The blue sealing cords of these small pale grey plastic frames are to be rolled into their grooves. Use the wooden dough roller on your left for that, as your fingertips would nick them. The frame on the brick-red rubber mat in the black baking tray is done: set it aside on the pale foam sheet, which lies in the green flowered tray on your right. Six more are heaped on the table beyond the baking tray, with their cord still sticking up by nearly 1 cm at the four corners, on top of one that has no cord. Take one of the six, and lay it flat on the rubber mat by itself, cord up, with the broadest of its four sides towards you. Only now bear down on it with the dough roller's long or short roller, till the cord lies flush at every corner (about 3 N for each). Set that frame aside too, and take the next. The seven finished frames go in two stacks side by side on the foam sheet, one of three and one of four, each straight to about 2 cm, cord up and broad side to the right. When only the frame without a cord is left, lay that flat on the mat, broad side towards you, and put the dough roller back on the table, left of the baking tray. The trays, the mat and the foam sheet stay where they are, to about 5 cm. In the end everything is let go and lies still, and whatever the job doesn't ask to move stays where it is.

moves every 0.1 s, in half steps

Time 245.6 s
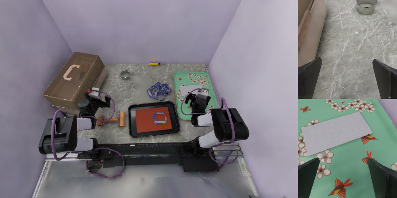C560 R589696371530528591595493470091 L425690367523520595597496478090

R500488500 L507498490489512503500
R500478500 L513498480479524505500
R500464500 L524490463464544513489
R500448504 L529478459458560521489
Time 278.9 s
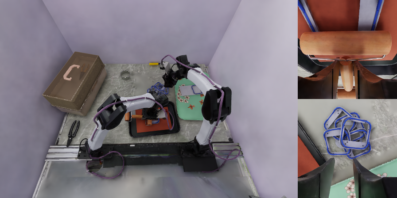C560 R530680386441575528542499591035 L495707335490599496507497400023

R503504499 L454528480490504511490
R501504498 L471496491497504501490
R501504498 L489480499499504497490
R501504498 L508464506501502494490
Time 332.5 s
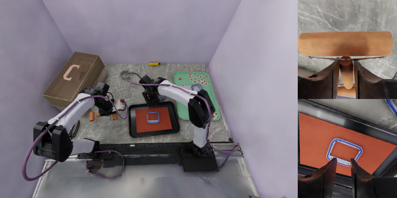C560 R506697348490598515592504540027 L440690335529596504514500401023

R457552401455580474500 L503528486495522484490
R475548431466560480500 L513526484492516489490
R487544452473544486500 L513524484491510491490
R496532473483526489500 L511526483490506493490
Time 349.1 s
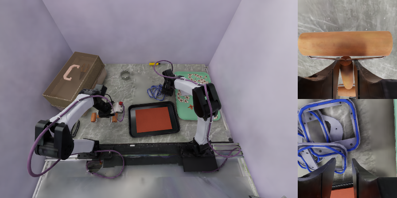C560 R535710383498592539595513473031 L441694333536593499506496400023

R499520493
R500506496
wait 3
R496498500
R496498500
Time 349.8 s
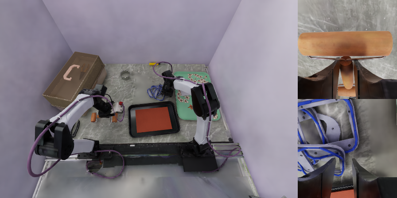C560 R535712383499593538595512473031 L441694333536593499506496400023

R496498500500500500469
R497498501500500500469
R497498501500500500480
R499498502500500500492
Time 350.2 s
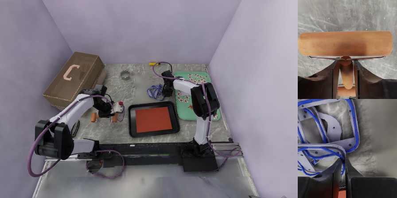C560 R535712382499593537595512473009 L441694333536593499506496400023

R499498502500500500492
R499498502500500500492
R500486500
R501472498
R499458497
R500442496
R499416497500498500492
R497394501504496502492
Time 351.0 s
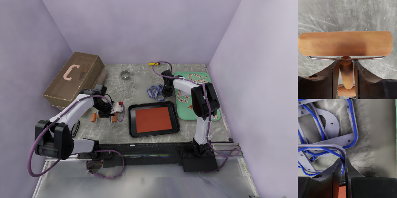C560 R535710381500594534596510472009 L441694333536593499506496400023

R489356494505490503492
R482332484505484503492
R476356469497460501492
R473392457489436499492
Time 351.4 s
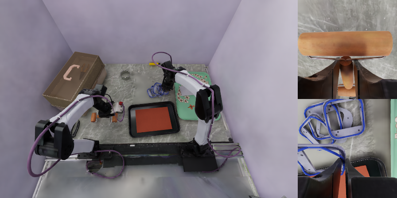C560 R531691382496593537597512480009 L441694333536593499506496400023

R477442441482420495492
R477474432478410491492
R469494430481406490492
R461504432482402491492
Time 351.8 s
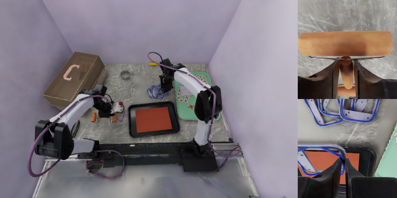C560 R527687374489596526598507517009 L441694333536593499506496400023

R458514433482402491492
R459520436483402489492
R460518438486404488492
R461516441489404487492
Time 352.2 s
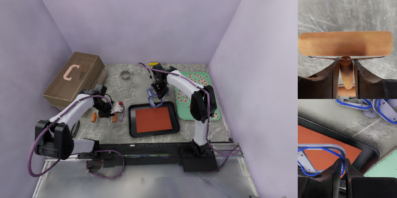C560 R521693364487598512582504557009 L441694333536593499506496400023

R462514444490404488492
R463516445491404486492
R465516446491406486492
R465516446494406486492
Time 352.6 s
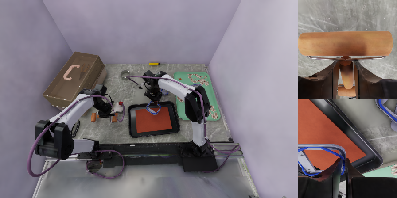C560 R513697355491600504549501587009 L441694333536593499506496400023

R468518449497406485492
R471522451499408484492
R482538461499422484492
R495558470499438484492
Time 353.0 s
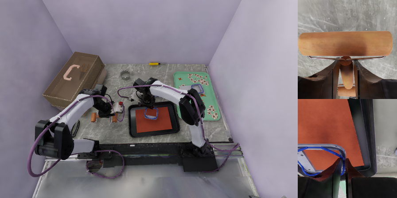C560 R506701347495600502510499599009 L441694333536593499506496400023

R509572482498458486492
R512574495498472490492
R509548505500484496492
R503524508500490500492
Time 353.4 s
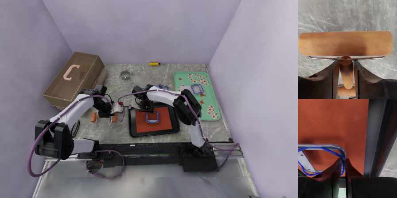C560 R507710344500600500498500600009 L441694333536593499506496400023

R502508505500492500492
R504502502498494499492
R507502499498494499492
R510502498
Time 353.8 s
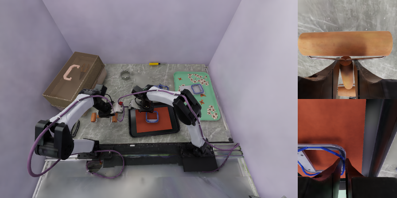C560 R507711345499600501495499600009 L441694333536593499506496400023

R508502497
R508502497
R505500498
R505498498
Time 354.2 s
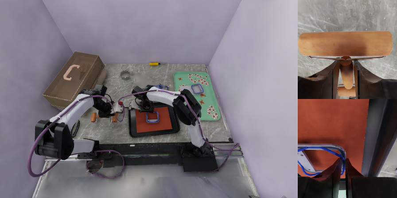C560 R507711345500600501493499600009 L441694333536593499506496400023

R505498498
R504498500
hold
R499496502
